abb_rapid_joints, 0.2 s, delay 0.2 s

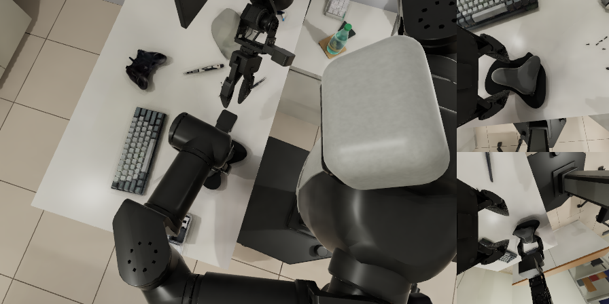R joints -65 -73 89 -104 16 -43 29, 330 -150 132, 0 71 -71, 39 65 65, 68. L joints -87 18 -109 -108 72 72 -3, 327 36 36, 1 -2 -100, -99 10 -1, 76. Camera 222 149 940, 8 -19 -98, -93 -38 0
T_ROB_R: MoveAbsJ [-64.9,-73.0,89.2,-103.5,15.8,-42.6,29.3], vmax, fine, tool0;
T_ROB_R: g_MoveTo 68.0;
T_ROB_L: MoveAbsJ [-87.3,18.3,-109.4,-107.7,72.4,71.9,-2.8], vmax, fine, tool0;
T_ROB_L: g_MoveTo 76.4;

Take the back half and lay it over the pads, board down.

T_ROB_R: g_MoveTo 68.9;
T_ROB_L: MoveAbsJ [-88.9,18.2,-109.7,-108.3,74.7,71.6,-2.0], vmax, fine, tool0;
T_ROB_L: g_MoveTo 84.8;
